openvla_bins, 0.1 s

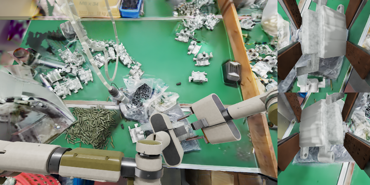R 191 147 524, -49 46 74, -33 -88 33, 75. L 141 164 518, 40 19 89, 34 88 -34, 76. Camera 672, -4 -34 -94

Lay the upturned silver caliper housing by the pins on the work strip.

128 128 128 128 128 128 106 128 128 128 128 128 128 122
